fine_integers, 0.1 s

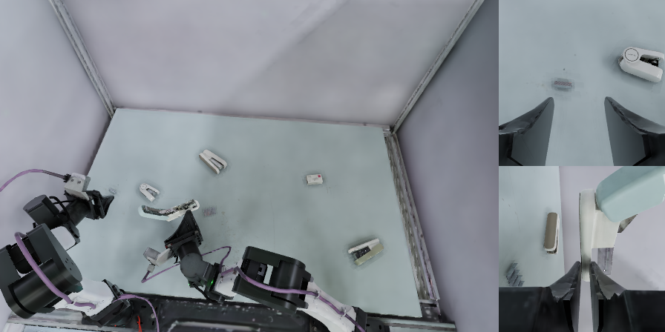R 264 162 104, 86 52 -1, 1 0 100, 9. L 319 441 85, 92 -21 -32, -22 -98 1, 50. Camera -84 -28 938, 54 2 -84, 7 -100 2
26411,16205,10388,9141,16044,15955,915,31862,44135,8469,24378,-2584,17435,4954

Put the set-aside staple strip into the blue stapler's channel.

26411,16205,10388,9147,16041,15941,0,33564,45459,7204,22913,-3625,18908,5046
